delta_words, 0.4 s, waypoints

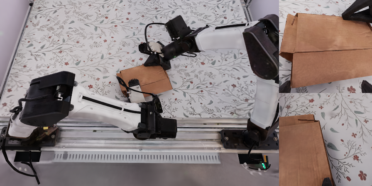R 42 686 473, -76 64 -7, -11 -2 99, 0. L 17 685 315, -1 57 82, 96 -22 17, 93. Camera 750, 2 90 45, 100 -2 0

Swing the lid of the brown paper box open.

R right 2 down 10 near 5 tipnear 1 tipright 2 L left 3 down 30 near 7 tipaway 8 cw 7 tipleft 13 close 1
